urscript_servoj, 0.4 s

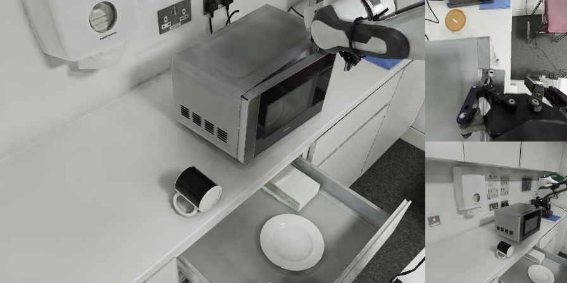R joints -3 12 -19 -98 -13 122 -111, 621 -280 220, 14 -31 -94, -99 -12 -10, 88. Camera 93 579 848, 55 -44 -71, -62 -78 0
servoj([-0.0447, 0.2087, -0.3295, -1.7046, -0.2197, 2.1324, -1.9431])
rq_move(0)

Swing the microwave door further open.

servoj([-0.0358, 0.0909, -0.3359, -1.8552, -0.2658, 2.1612, -1.8191])
